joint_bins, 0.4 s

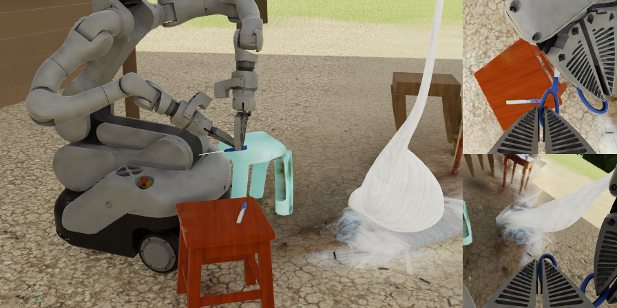R joints -83 -49 -3 -158 18 -53 2, 420 -93 483, 73 41 -55, 64 -69 33, 6. L joints -50 7 109 -78 -8 -20 -58, 461 -178 510, 1 -27 -96, -2 96 -27, 7. Camera 971 -1676 1060, -32 88 -34, 94 34 0

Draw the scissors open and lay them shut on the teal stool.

128 128 128 128 128 128 128 0 126 157 132 88 109 182 141 0
